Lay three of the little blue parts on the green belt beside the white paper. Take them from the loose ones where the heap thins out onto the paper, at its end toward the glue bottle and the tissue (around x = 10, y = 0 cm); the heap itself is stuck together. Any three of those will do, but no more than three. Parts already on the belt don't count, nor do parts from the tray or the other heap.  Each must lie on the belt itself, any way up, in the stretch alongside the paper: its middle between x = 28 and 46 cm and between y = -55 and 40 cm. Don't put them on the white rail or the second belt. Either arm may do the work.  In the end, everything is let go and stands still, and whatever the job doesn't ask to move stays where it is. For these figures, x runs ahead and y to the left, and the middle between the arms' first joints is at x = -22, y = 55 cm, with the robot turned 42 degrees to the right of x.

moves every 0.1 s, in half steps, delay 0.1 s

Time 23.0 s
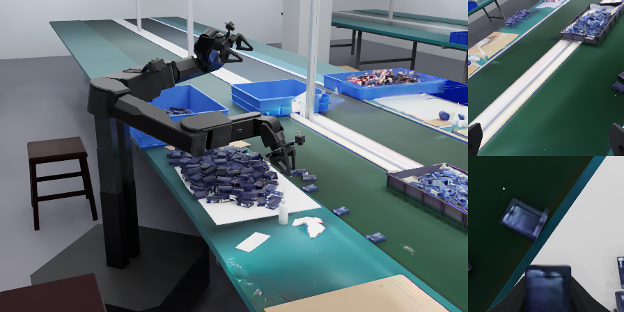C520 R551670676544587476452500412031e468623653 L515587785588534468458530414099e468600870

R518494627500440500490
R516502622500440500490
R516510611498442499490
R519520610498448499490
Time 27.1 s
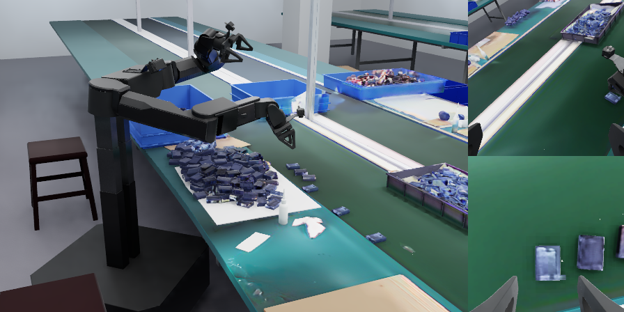C520 R556662723549586509517500401047e475617668 L515587785588534468458530414099e468600870

hold
hold
hold
hold
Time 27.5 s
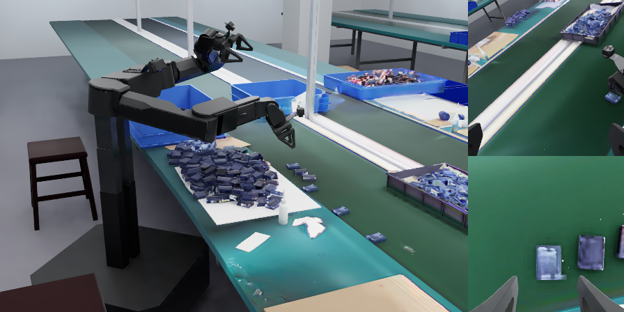C520 R555662723549587509517500402047e475616668 L515587785588534468458530414099e468600870

hold
hold
hold
hold
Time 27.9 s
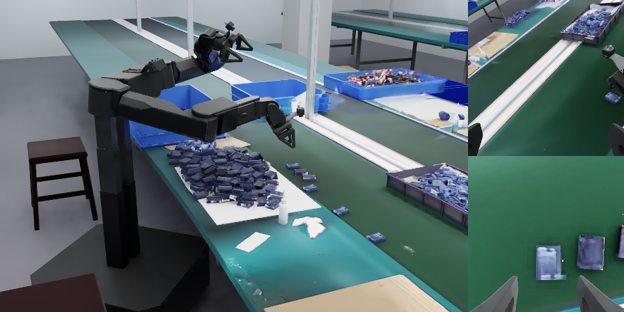C520 R555662723549586509517500402047e475616668 L515587785588534468458530414099e468600870

hold
hold
hold
hold
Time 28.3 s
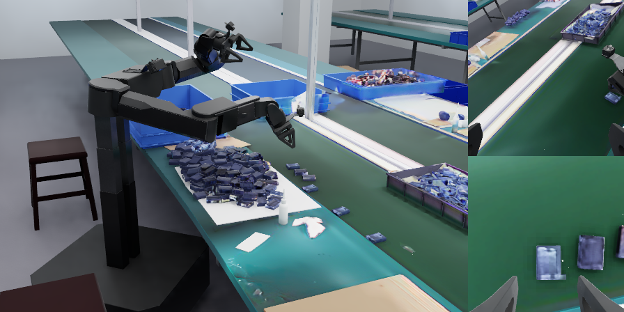C520 R555662723549586509517500402047e475616668 L515587785588534468458530414099e468600870

hold
hold
hold
hold
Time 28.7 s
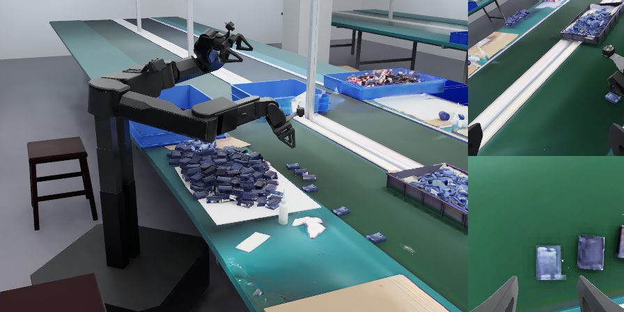C520 R555662723549586509517500402047e475616668 L515587785588534468458530414099e468600870

done
